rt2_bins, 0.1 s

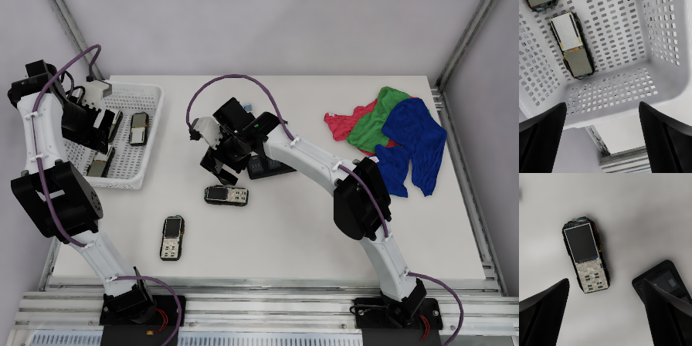R 341 111 112, 18 52 -83, 94 -33 0, 74. L 374 454 179, 35 -11 -93, -38 -92 -3, 74. Camera -171 11 964, 50 2 -86, 1 -100 -1

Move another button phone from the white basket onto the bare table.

0 128 130 122 127 128 133 31 129 133 121 128 127 133 30
